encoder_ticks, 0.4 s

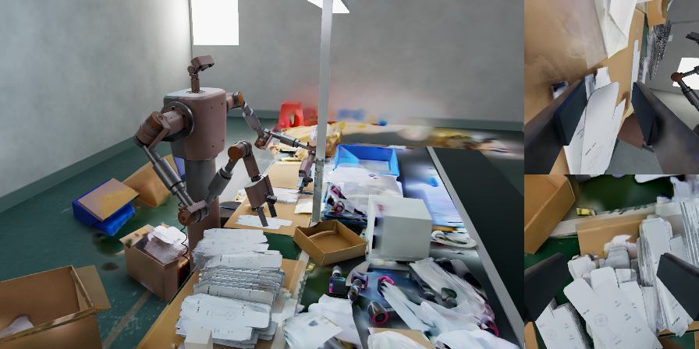R joints 135 -80 -86 -101 7 127 0, 505 -386 230, 34 -2 -94, -7 -100 -1, 78. L joints -103 -51 113 -77 -105 79 7, 433 355 64, -4 -89 -46, -2 -46 89, 41. Camera 944 -1676 907, -32 88 -34, 94 34 0
3588,1133,1070,902,2129,3491,2051,78,878,1463,3333,1172,848,2943,2132,41

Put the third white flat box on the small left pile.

3588,1133,1070,902,2129,3491,2051,78,876,1488,3364,1099,926,2899,2049,50
